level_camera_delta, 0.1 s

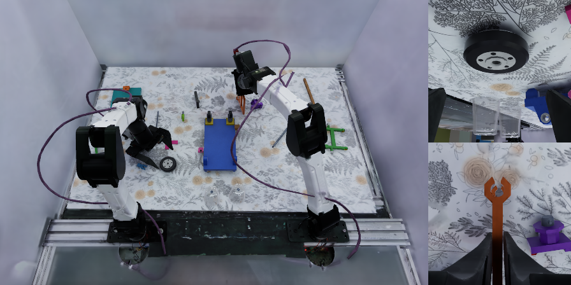R 104 836 734, -11 75 66, 98 -3 20, 8. L -202 876 454, 22 97 -14, 52 1 85, 87. Camera 937, -1 86 50, 100 1 0

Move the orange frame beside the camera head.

R482497508504495505492 L500500500500500500501
